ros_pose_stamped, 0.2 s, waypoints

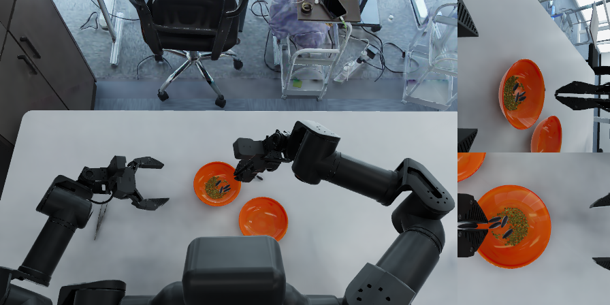R 412 -42 93, -5 46 -88, 99 12 0, 7. L 401 175 63, 17 -85 -50, -98 -19 0, 108. Camera 11 3 1150, 41 -1 -91, -2 -100 0
right_pose: {position: {x: 0.4117, y: -0.0415, z: 0.0928}, orientation: {x: -0.644, y: -0.727, z: -0.160, w: 0.179}}
right_gripper: {position: 0.0074}
left_pose: {position: {x: 0.4014, y: 0.1753, z: 0.0634}, orientation: {x: 0.670, y: -0.549, z: 0.385, w: 0.318}}
left_gripper: {position: 0.1078}

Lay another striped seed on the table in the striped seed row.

right_pose: {position: {x: 0.4123, y: -0.0415, z: 0.0945}, orientation: {x: -0.644, y: -0.726, z: -0.162, w: 0.179}}
right_gripper: {position: 0.0015}
left_pose: {position: {x: 0.4017, y: 0.1753, z: 0.0634}, orientation: {x: 0.669, y: -0.550, z: 0.386, w: 0.318}}
